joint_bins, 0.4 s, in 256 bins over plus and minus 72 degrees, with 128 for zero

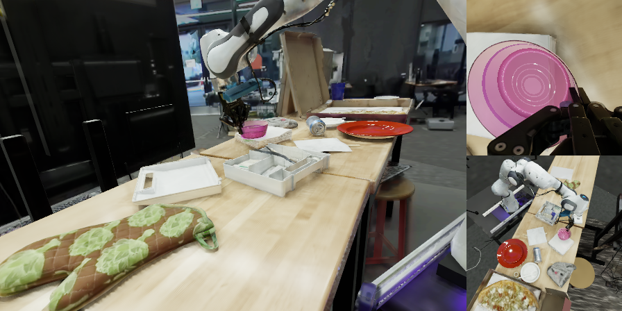R joints 7 34 8 -86 -22 115 23, 688 99 69, 1 -26 -96, 0 96 -26, 4. Camera -75 581 276, 82 -47 -32, -52 -85 -9

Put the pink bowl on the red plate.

118 104 127 107 132 129 111 0
